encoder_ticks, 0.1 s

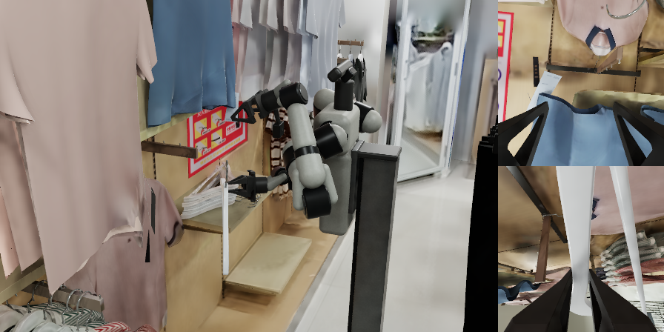R joints -13 27 -86 -127 108 -51 -6, 326 159 243, 80 60 4, -10 19 -98, 21. L joints 27 70 125 -142 31 -60 -88, 246 222 521, 90 -2 -43, -1 100 -8, 89. Camera -392 1670 929, 37 -87 -34, -92 -39 0
1898,2360,1073,606,3276,1468,1979,21,2357,2840,3476,428,2401,1368,1042,89

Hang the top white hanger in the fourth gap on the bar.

1985,2183,1045,671,3246,1334,1981,0,2357,2840,3476,428,2401,1368,1042,89
